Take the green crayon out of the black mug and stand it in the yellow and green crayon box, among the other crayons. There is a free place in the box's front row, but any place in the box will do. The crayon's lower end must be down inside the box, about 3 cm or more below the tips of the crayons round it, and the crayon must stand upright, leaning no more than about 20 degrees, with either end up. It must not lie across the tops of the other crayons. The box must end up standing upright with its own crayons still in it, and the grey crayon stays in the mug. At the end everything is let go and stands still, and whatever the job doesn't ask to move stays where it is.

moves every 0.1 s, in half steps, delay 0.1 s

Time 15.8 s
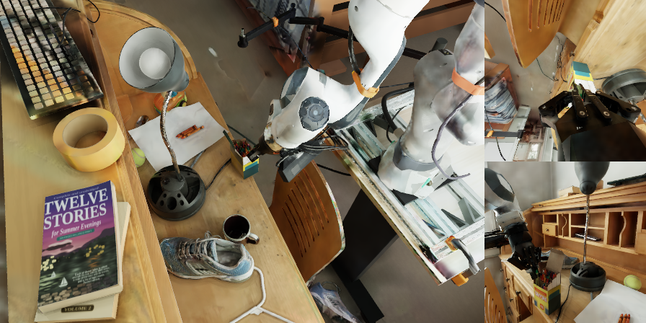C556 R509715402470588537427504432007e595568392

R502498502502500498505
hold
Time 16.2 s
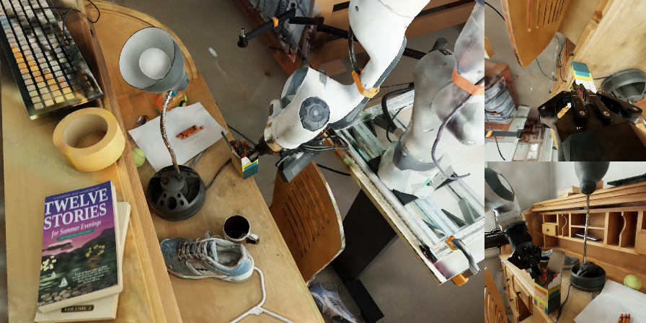C556 R508714401470588537427504432011e595568392

R505500503
R503500504
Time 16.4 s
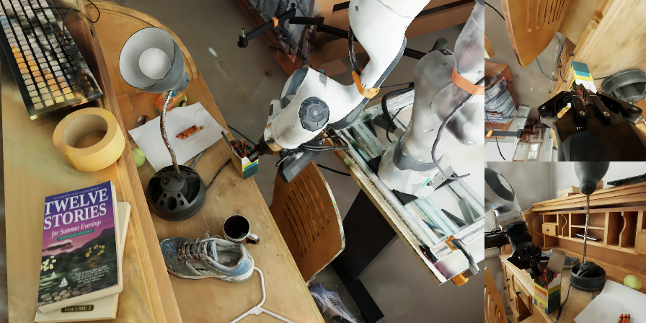C556 R509714401471588537427504432011e595568391

R503500504
hold
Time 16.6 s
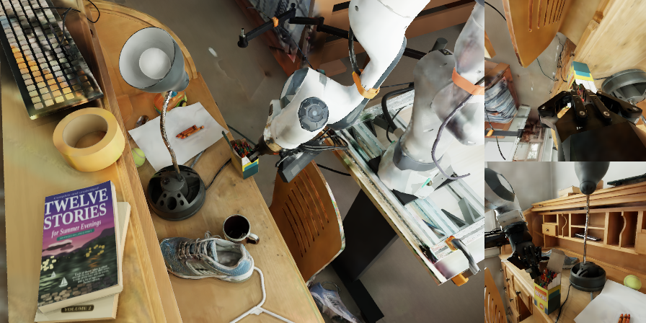C556 R509714402471588538427505432011e595568391

hold
R504480501
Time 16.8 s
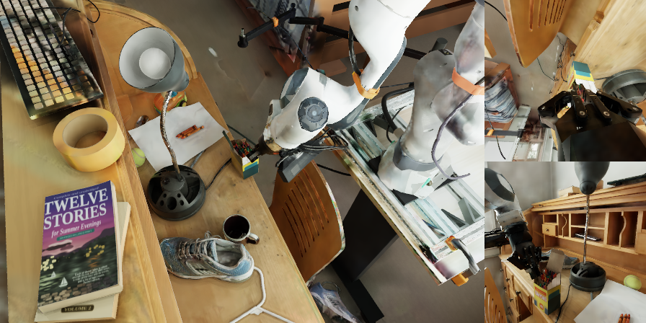C556 R509714402471588538427505432011e595568391

R508460503
R508428501491500495500
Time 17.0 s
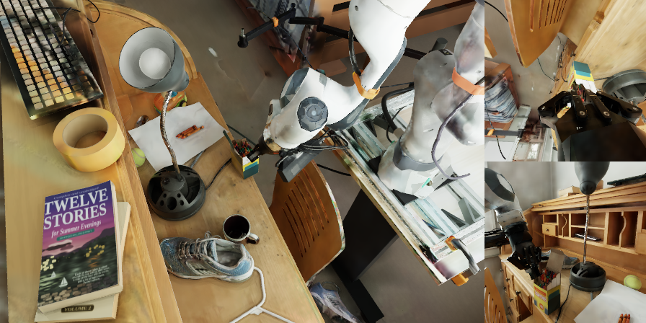C556 R509714402472588538427506432011e596568392

R510400497483500490500
R511384492474498483500
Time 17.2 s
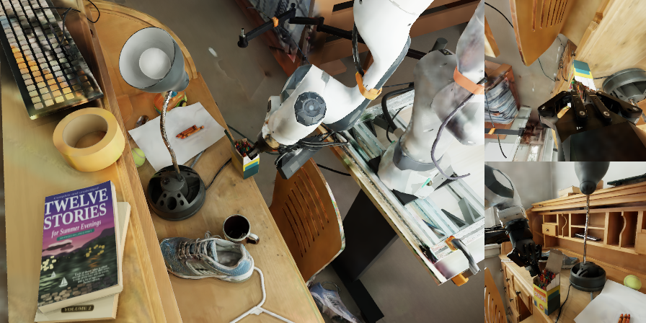C556 R509709402476590535426506433011e601567393

R515378488467498480500
R516394486471496482500
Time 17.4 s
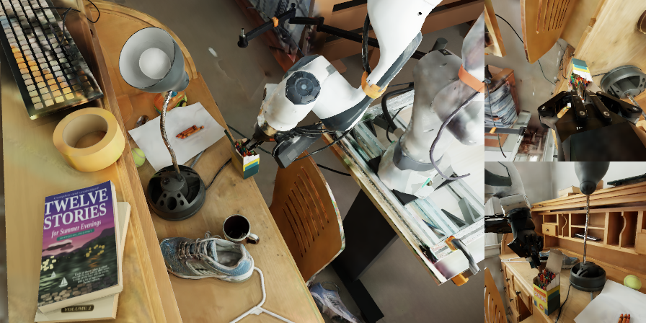C556 R509701402481594528426505433011e609565394

R516412484476496487500
R509442489485496494500
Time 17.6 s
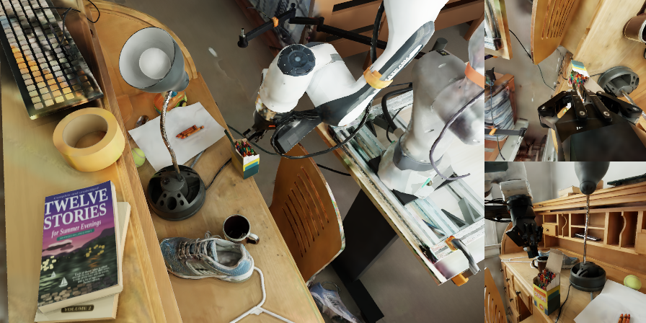C556 R510694401485597521426504432011e616565397

R501468494492498497500
R498484498
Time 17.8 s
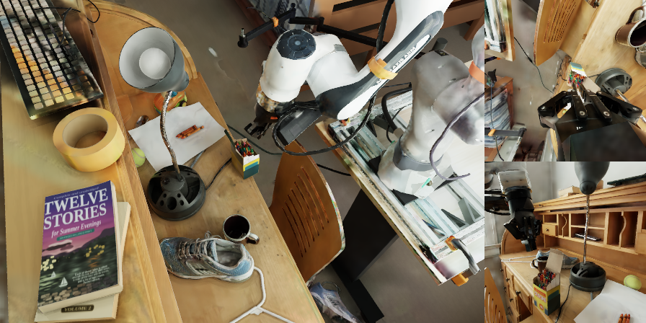C556 R511691400486597518427502431011e619565398

R496492501
R494494503
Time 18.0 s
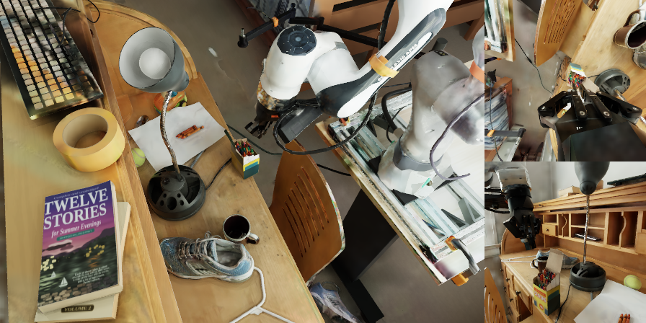C556 R511691400486597518428502431011e620565398

R494492503
R494492503
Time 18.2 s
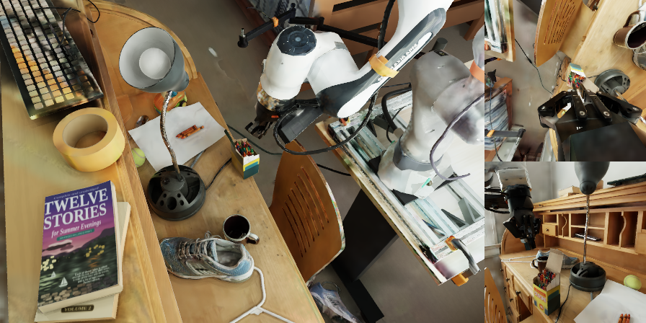C556 R511691400486598517427502431011e620565398

R494492503
R496494503
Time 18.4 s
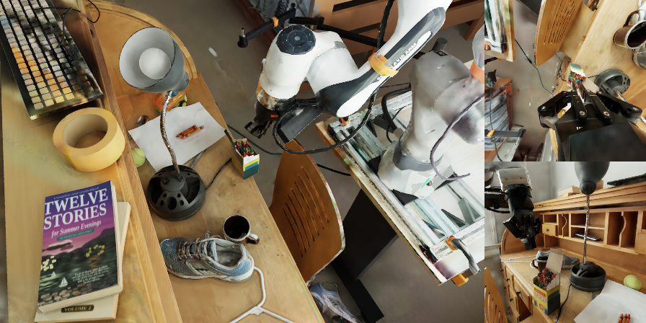C556 R511690400486598517427502431011e620565399

R498496502
hold
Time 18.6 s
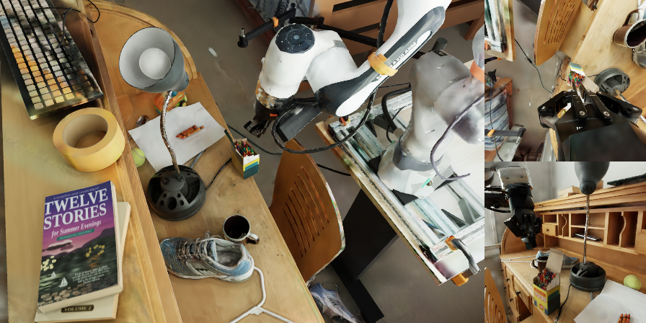C556 R510690400486598517427502432011e620565399

hold
hold
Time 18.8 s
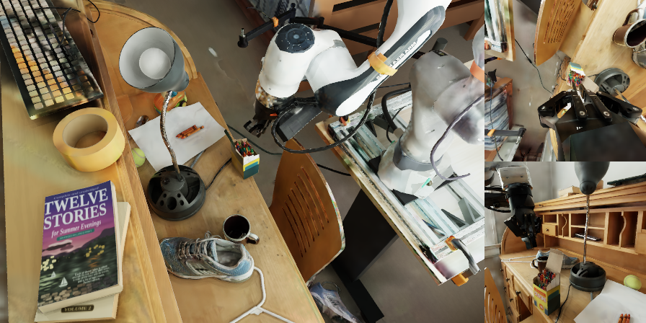C556 R510690400486598517427502432011e620565399

hold
hold
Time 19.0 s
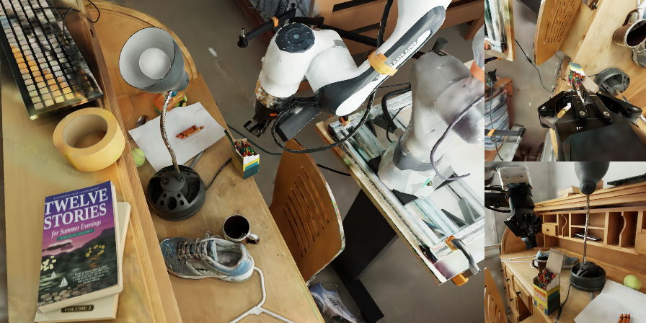C556 R510689400486598517427502432011e620565399

hold
hold
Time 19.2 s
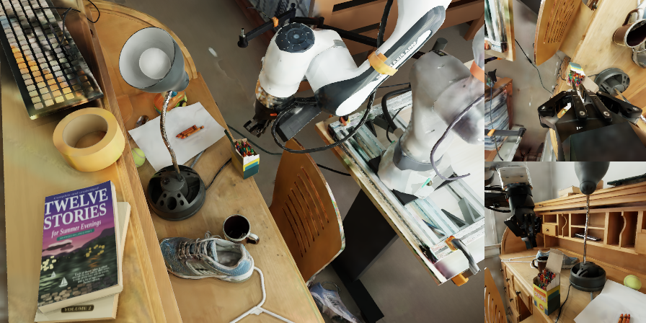C556 R510689400486598517427502432011e620565399

hold
hold
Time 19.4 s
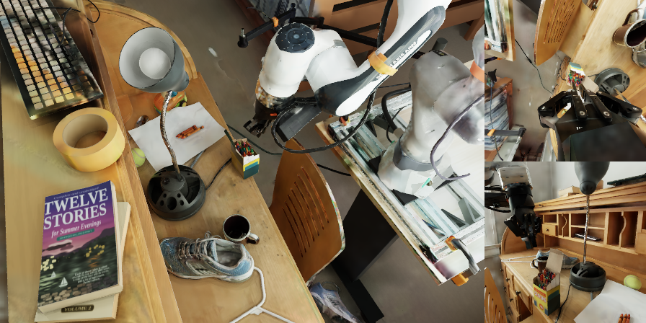C556 R510689400486598517427502432011e620565399

hold
hold
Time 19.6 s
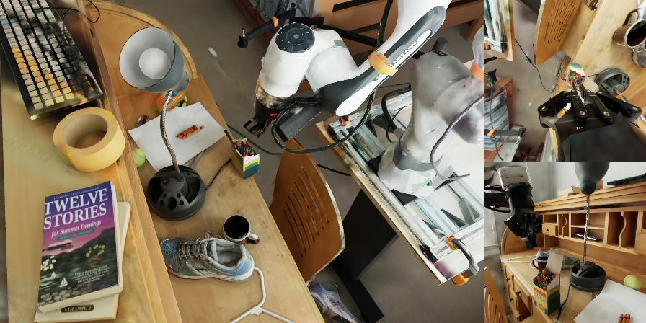C556 R510689400486598517427502432011e620565399

hold
hold
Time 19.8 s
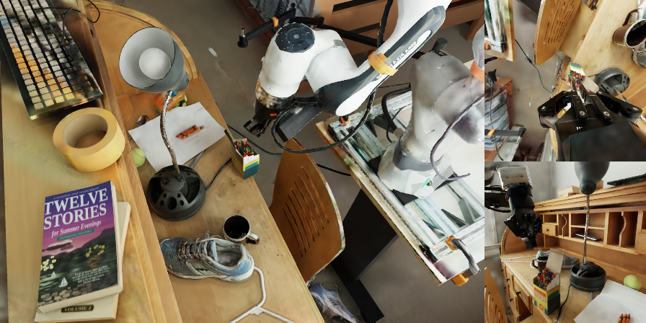C556 R510689400486598517427502432011e620565399

done
